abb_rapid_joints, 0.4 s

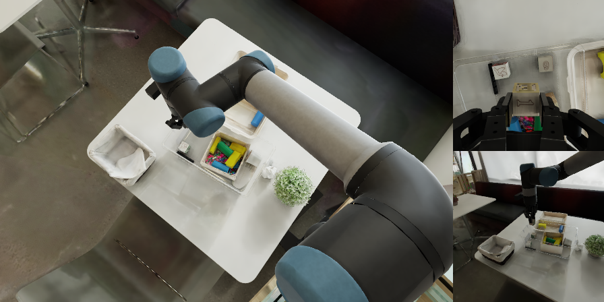R joints -184 -73 99 -114 -90 -14, 574 95 182, -4 0 -100, 17 -98 -1, 28. Camera 274 197 945, 19 -16 -97, -64 -77 0
MoveAbsJ [-183.9,-73.1,99.2,-113.8,-90.1,-13.9], vmax, fine, tool0;
g_MoveTo 27.6;

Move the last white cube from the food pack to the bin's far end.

MoveAbsJ [-182.8,-72.1,99.3,-115.0,-90.3,-22.7], vmax, fine, tool0;
g_MoveTo 0.0;
